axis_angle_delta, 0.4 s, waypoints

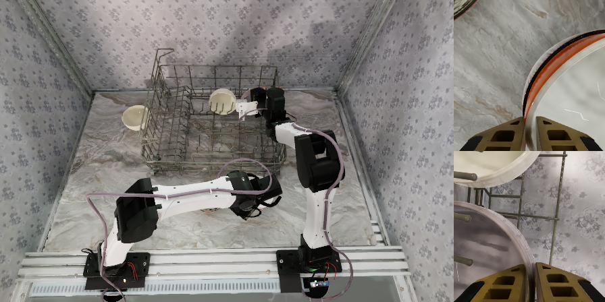R 588 -156 153, 90 34 -26, 23 11 97, 7. L 168 -118 74, 22 -13 -97, 69 -68 25, 6. Camera -119 -48 902, 51 0 -86, -2 -100 -1

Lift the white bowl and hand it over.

right position: 0.0 0.0 0.0; rotation: 0.17 0.03 -0.99 0.1; gripper: 0.0
left position: -0.6 0.2 1.2; rotation: 0.15 -0.18 0.97 0.2; gripper: 0.0
